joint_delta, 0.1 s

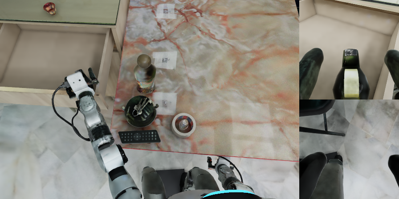R joints -11 -2 -15 75 3 -6 -1, 168 -212 115, 44 -14 -89, -22 -97 5, 78. L joints -59 35 13 67 -12 8 -1, 485 374 472, 90 36 -23, 37 -93 0, 76. Camera 102 111 1132, 37 0 -93, -5 -100 -2

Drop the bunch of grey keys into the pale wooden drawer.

L491506499491500494505502
